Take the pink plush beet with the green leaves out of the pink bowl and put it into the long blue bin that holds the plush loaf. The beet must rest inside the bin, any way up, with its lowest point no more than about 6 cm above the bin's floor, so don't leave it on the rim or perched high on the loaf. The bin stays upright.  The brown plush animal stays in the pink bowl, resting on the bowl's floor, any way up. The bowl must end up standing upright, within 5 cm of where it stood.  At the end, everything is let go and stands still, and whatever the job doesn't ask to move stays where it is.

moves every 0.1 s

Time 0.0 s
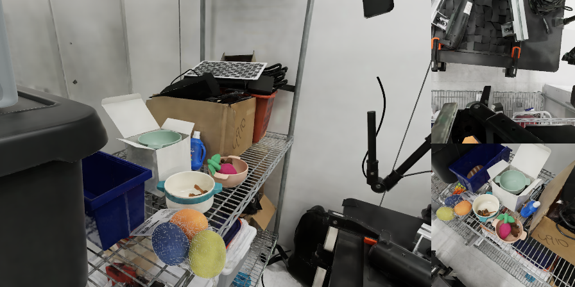C521 R532494298519595474456485412088e624404264

R497507513502501501472
R494514526503501502472
R492520539505502502475
R495517534504501501486
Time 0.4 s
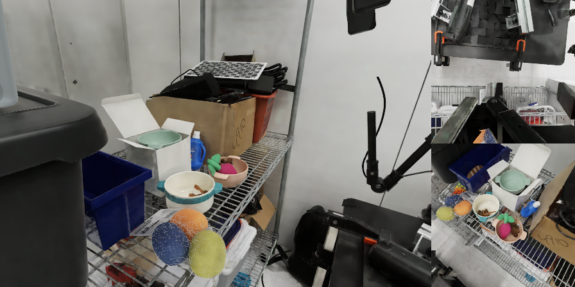C521 R530497304517596477454486412062e623404265

R495519537505501501500
R493519539505501502500
R491520545506501502500
R494515535505500502500
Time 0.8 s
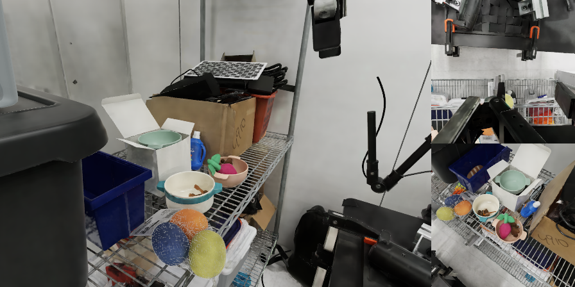C521 R528503314514597480452489413060e618404268

R494516537505500501500
R492516540506500502500
R491518546506501502500
R493514536505500501500
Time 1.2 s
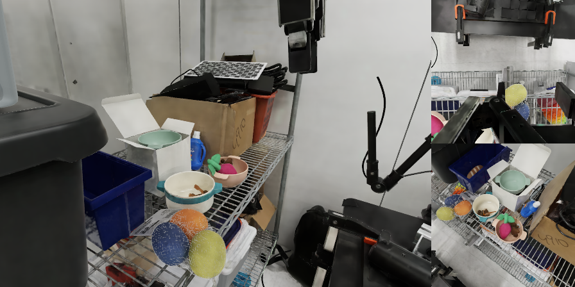C521 R527508323512598485451492413060e614404271

R492515538505500501500
R490516541506500502500
R489518547506501502500
R492513538505500501500
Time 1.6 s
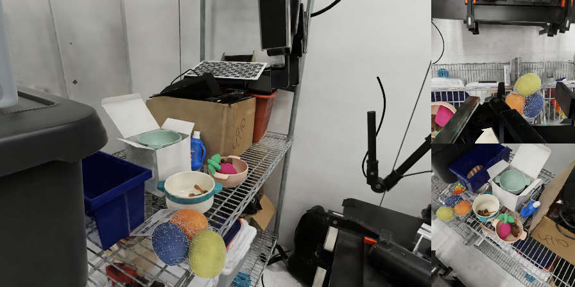C521 R525513333509599489449495414060e610405274

R492514540505500501500
R490516542505500501500
R489518547506501502500
R492514538505500501500
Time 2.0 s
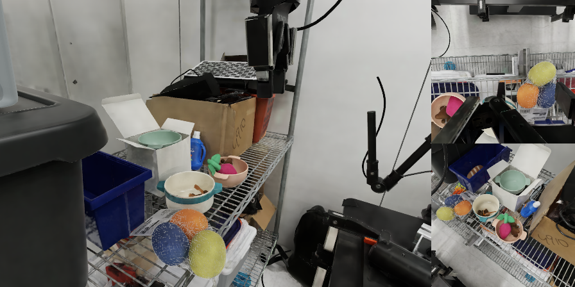C521 R522518343507600493447498415060e605406278

R492516539505500501500
R491517542505500501500
R489519547506500502500
R492515538505500501500
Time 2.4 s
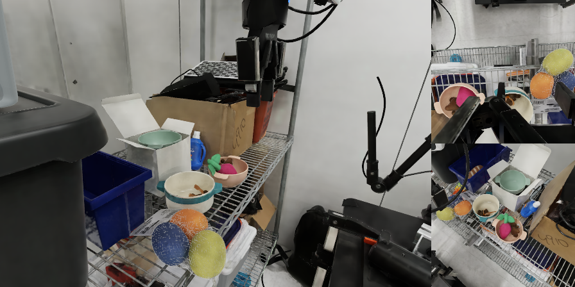C521 R521523352505600497446500416060e600407282

R492517539505500500500
R491519541505500501500
R489521546506500501500
R492517538505500501500
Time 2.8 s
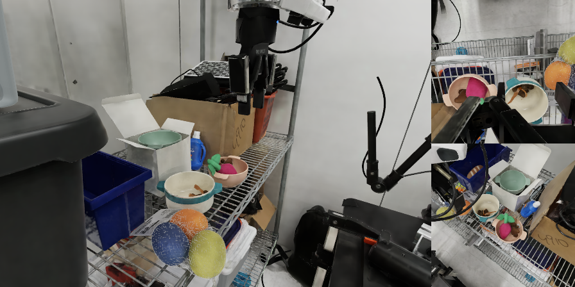C521 R518530362503600501444503417060e594410288

R492519539504500500500
R491521541505500501500
R490523546505500501500
R493518537504499500500
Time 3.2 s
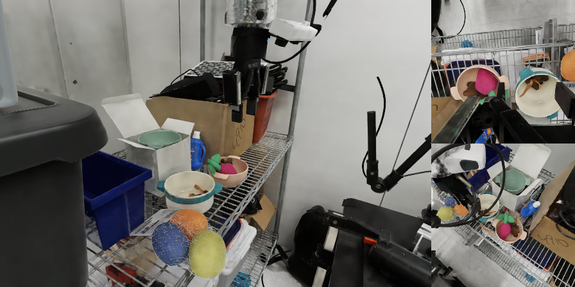C521 R516536372502600505443505418060e589414293

R493521538504499500500
R491523539504499501500
R490526543505500501500
R492521535504500500500
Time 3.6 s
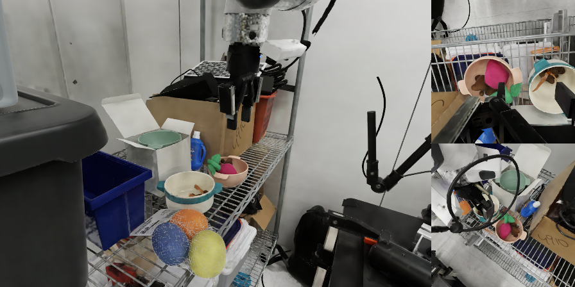C521 R515543381501600508442507419060e584418299

R491524536503499500500
R490526537503499500500
R490527539503499501500
R492523534
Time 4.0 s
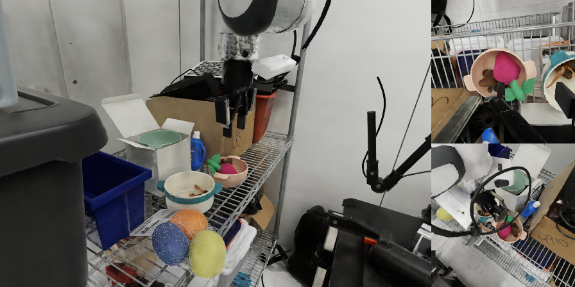C521 R513550389501599511441509419060e579424304

R492522530
R492520526
R491517523
R491515520
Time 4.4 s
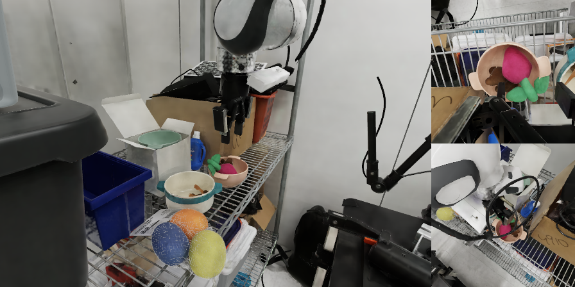C521 R513556395502599512442510419060e576429309

R492513517
R492511515
R493510513501500502500
R493509512
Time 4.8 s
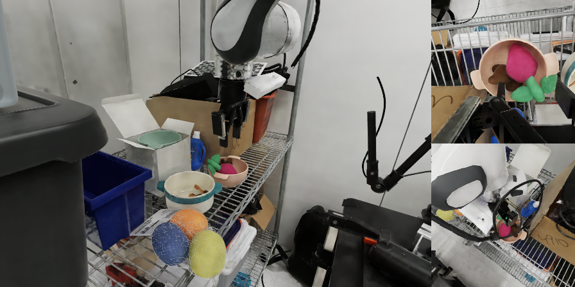C521 R512559397502599512442511419060e574432311

R494508512
R494508512
R495505511
R495503509
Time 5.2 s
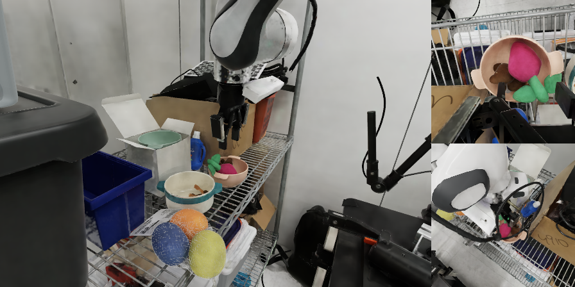C521 R512561399502599513442511420060e573434312

R495502507
R495501506
R496500505
R497500505
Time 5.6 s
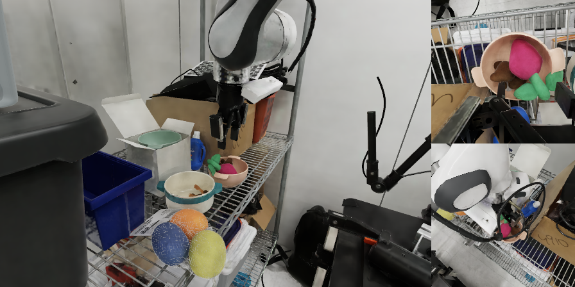C521 R511562400501599513441511420060e573435313

R498501503
R499501502
R499501500
hold
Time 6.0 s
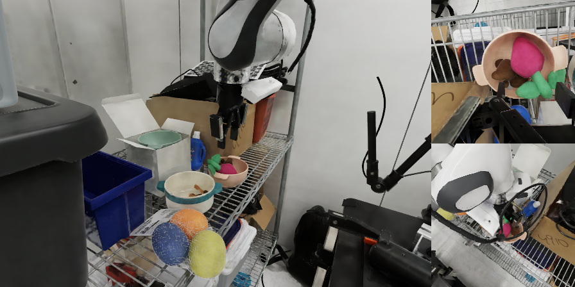C521 R511562401500599513441511420060e573435313

R499500498
hold
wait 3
R504514498
R506528496
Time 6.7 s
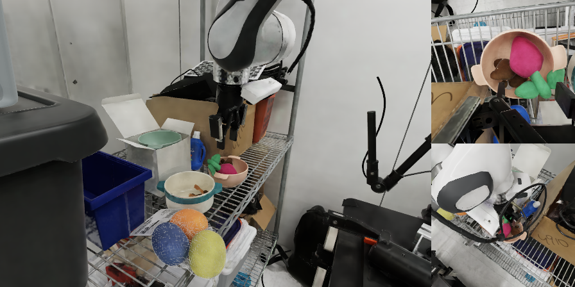C521 R510563401500599513442510420060e572436314

R507531495
R507538496
R506538497
R504530498
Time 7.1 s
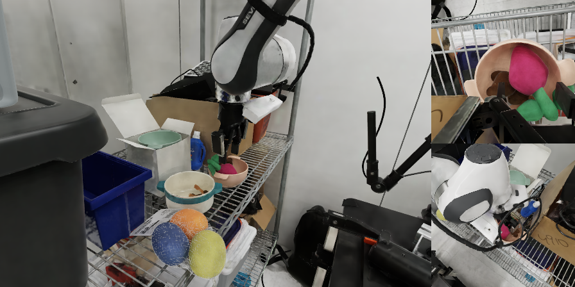C521 R512574400500599513441510420060e570440316

R503527499
R501523501
R500517502
R499515503
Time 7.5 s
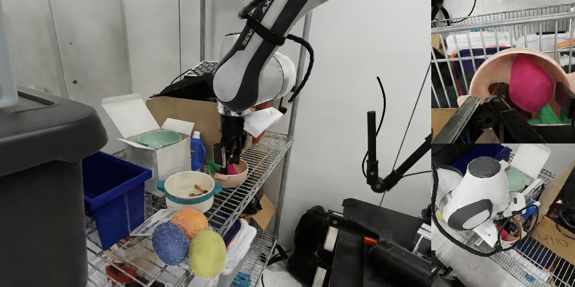C521 R513581400500599513441510420060e569444318

R498514503
R498513502
R498510502
R498510501
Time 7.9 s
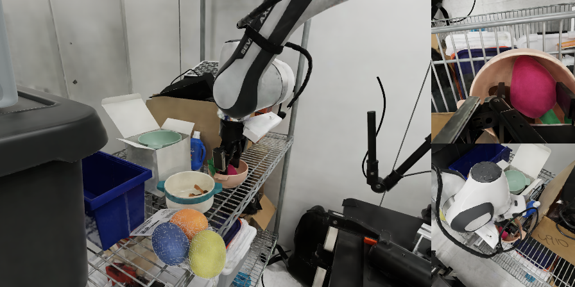C521 R513584400500599513441510420060e568446319

R498510501
R498511501
R499512501
R499510501
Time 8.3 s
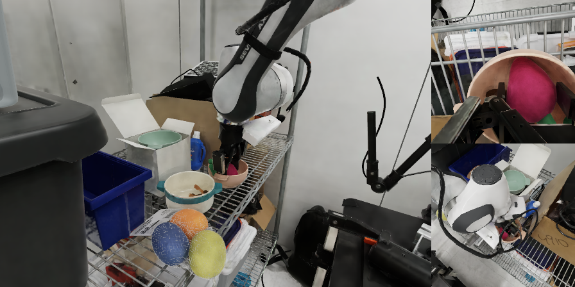C521 R513586401500599513441510420060e568448320

R499507501
R499504501
R499502501
hold
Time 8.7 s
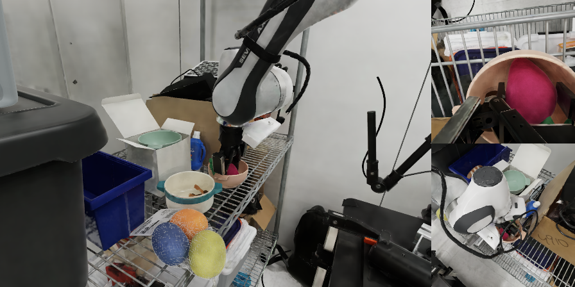C521 R513587401500599513441510420060e567449320

hold
hold
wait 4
R500500499499500500460
R500500499499500500460
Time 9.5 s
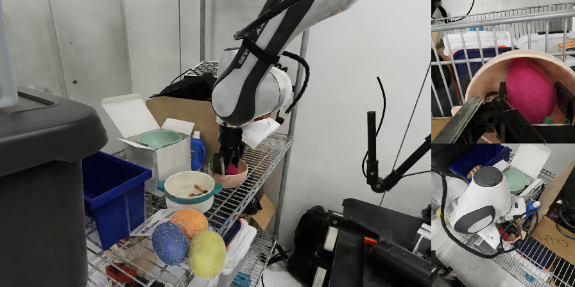C521 R512588401500599513442510419053e567449320

R501500500499500500460
R502500500500500500460
R502500500500500500460
R501500500500500500460
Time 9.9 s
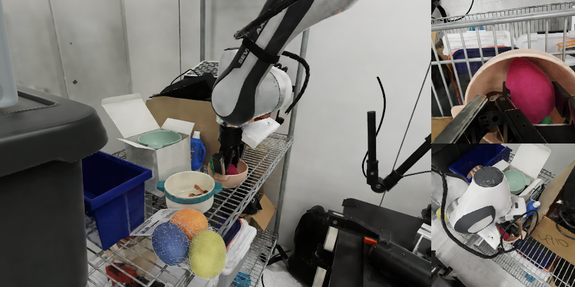C521 R512588401500599512442510419050e568449320

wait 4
R501489499
R501479499
R499458498500498500490
R498439496499497500490
R493427489499490501490
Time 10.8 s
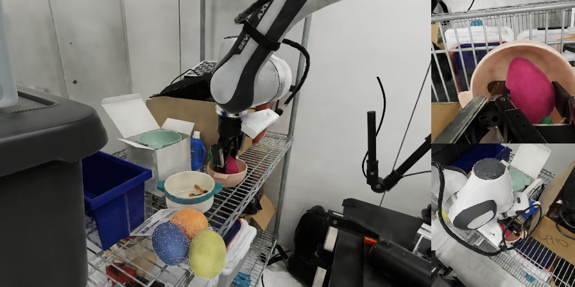C521 R511579403498599513443510418050e569445319

R489422482498484502490
R486428475498479503490
R485436471498477503490
R484448470498475503490
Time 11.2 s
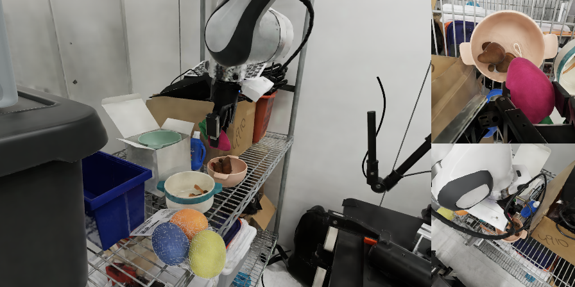C521 R503559399491599511461507408050e575435315

R483456469498475503490
R480464469498475503490
R478470469498475504490
R475475468498474504490
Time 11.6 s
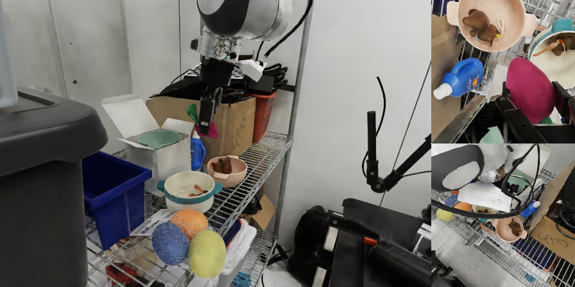C521 R494548392484598507487505401050e579430313

R473479468499474504490
R471482469499475504490
R469484470499475504490
R466487471499475503490
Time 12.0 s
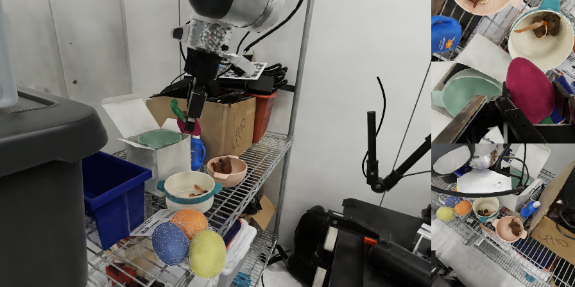C521 R484544383478597501514505401050e579429312

R464489472499474504490
R462493473498474504490
R460497474498475504490
R472500484498483503490
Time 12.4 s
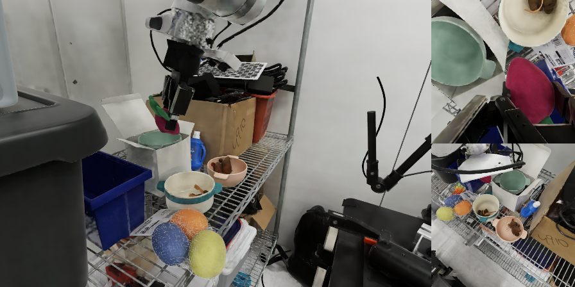C521 R473541374474596494539505408050e578431313

R470502484498483503490
R468502482498480503490
R474501486499484502490
R472500485499485503490
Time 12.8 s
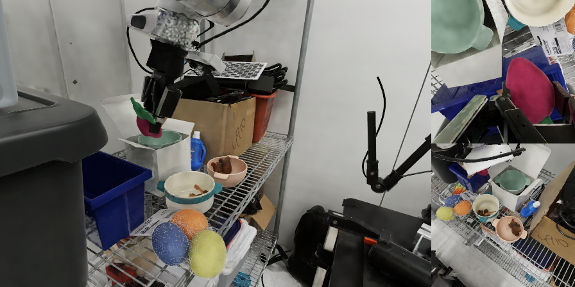C521 R465542369472595489554506416050e575435315

R473501485499485502490
R473501484499485502490
R480501489499489501490
R482501491500490501490
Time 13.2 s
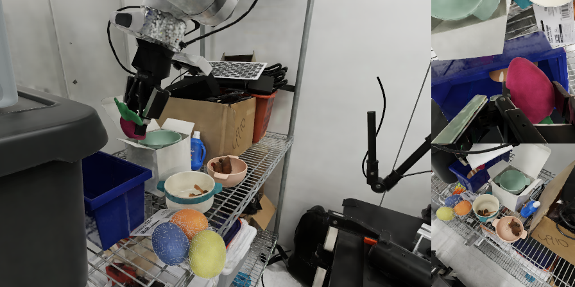C521 R458541364470594483565507424050e573438317

R485502493500491500490
R485501492500491500490
R486502493501492500490
R487502493501493499490
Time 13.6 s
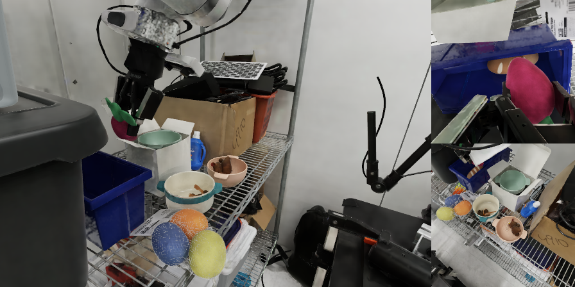C521 R455541362470593480570508429050e572441318

R489502493501494499490
R489502493501494499490
R490502494502494499490
R492503495502495498490
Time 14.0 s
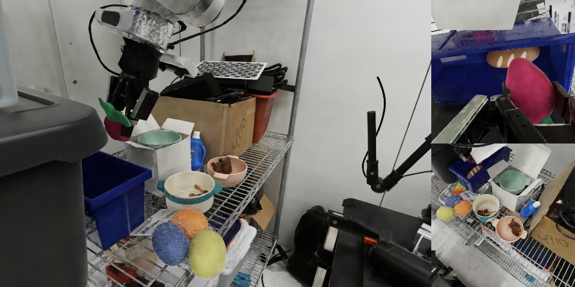C521 R452541361469593478574509433050e571443318

R494503497502497498490
R496503498502498497490
R498503499502499497490
R499502499502499497490
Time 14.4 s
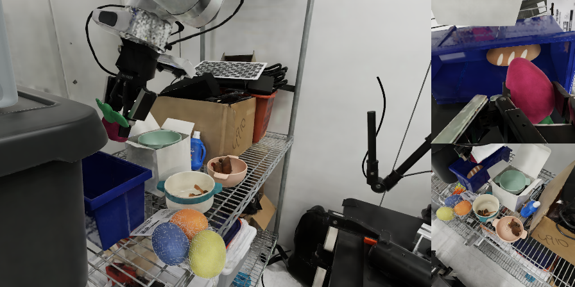C521 R451541360469592477575509434049e570443318

R499502499502499497490
R499502499502499497490
R499502500
R500502502
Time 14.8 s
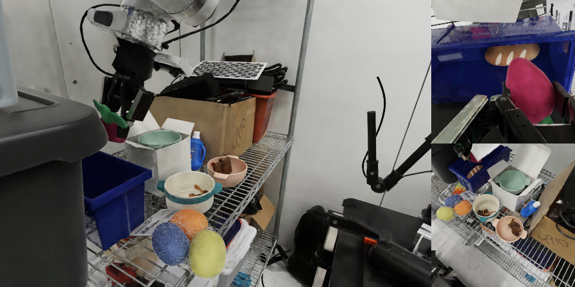C521 R451541360471593478576508436049e569444318

R501501503
R501501502
hold
hold
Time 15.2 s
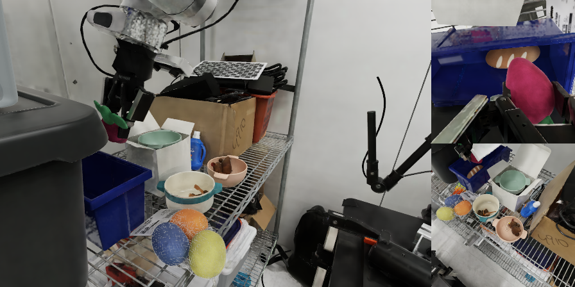C521 R451542360472594479576508435049e568444318

hold
hold
R489508494498499502490
R478517489496498504490
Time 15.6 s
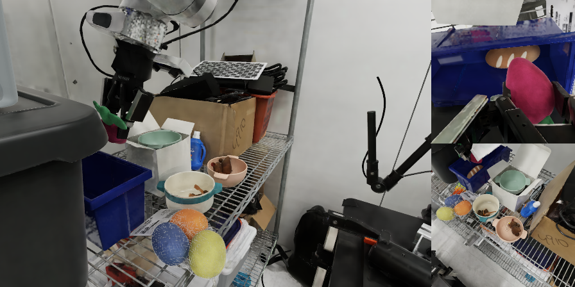C521 R450542360472594478576508435049e568445318

R475519488496498505490
R475529489498498504490
R477536493500498503490
R481533497501499502490
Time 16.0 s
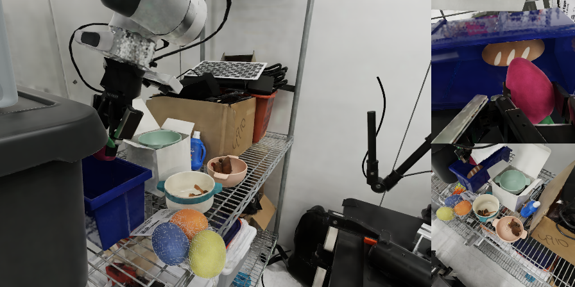C521 R445551355472593476577506436049e564452318

R484537502504499501490
R486538505506500499490
R488535506506500499490
R488532505506501499490
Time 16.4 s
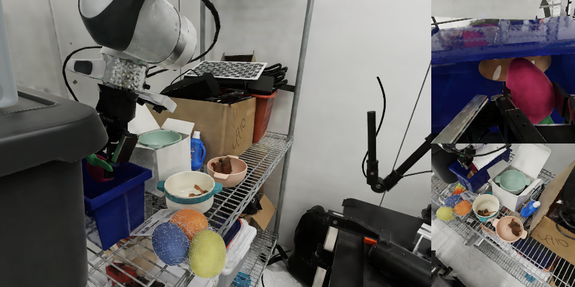C521 R443563355476595479578505438049e559459318

R489527505505501500490
R490523505504501501490
R491519506503501501490
R493513506503501502490
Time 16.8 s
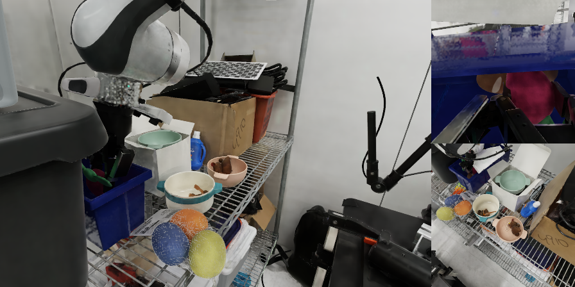C521 R442569355479596481578505438049e556464317

R493510506502501502490
R493509505502501502490
R494509505
R494510504502501501490
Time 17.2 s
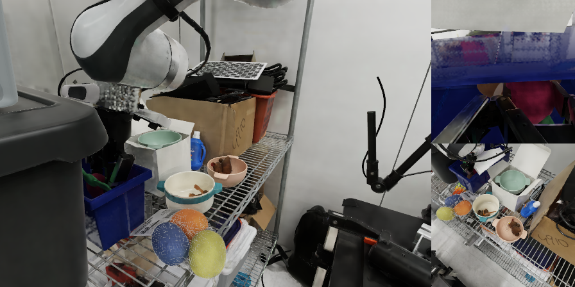C521 R442572355479596482578506438049e555466316

R494511503
R494509503
R494506503
R495504504
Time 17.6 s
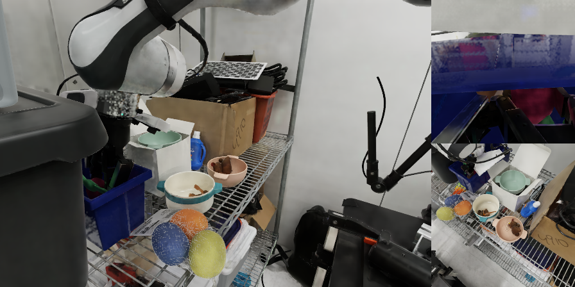C521 R442575355480596483578505438049e554468316

R496502504
R496501504
R496501504
R496501504
R496501503
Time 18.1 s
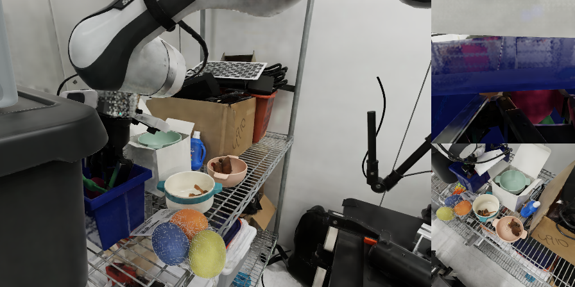C521 R441575356479596484578506438049e554469316

R497501502
hold
hold
hold
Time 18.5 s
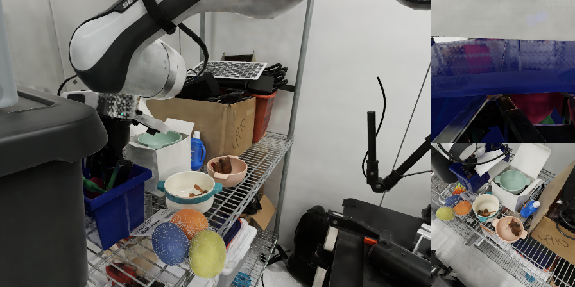C521 R440575356478596484578507438049e554469316

hold
R501499500500500500522
R501500499500500500521
R501500499500500500522
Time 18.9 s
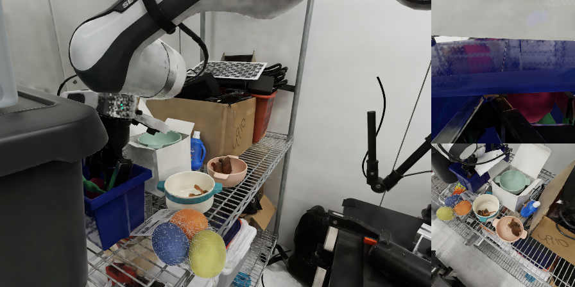C521 R440575356478596484578508437061e554469316

R501500499500500500514
R501500499500500500505
hold
hold
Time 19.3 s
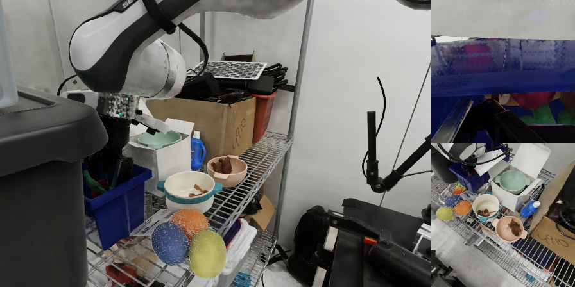C521 R440575356478596484578508437070e554469316

hold
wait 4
R504483502499500501500
R507466504498500502500
R511452506497500503500
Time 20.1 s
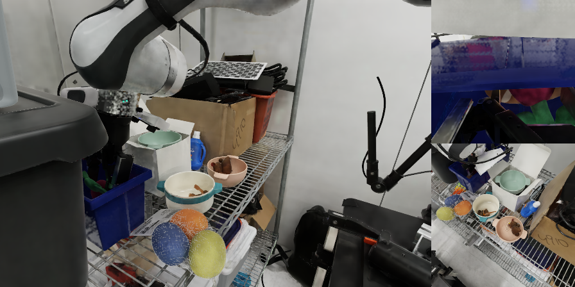C521 R440572358476596485577509437070e555467316

R516442506495500504500
R522440504494499504500
R526441502493498503500
R529444500493497503500
